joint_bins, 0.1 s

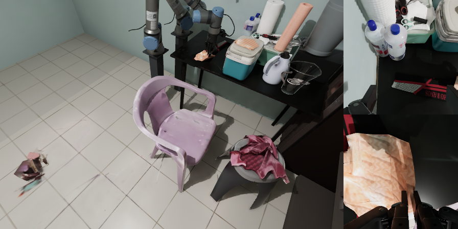R joints -59 -96 -124 -51 90 -37, 446 -92 75, -1 -1 -100, 92 -39 0, 9. L joints -46 -54 -110 -84 69 40, 382 260 433, 50 -1 -87, -3 -100 0, 88. Camera 899 -1224 802, -36 51 -78, 81 58 1

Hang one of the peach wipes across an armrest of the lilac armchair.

119 132 134 118 128 147 1 128 128 128 128 128 128 255
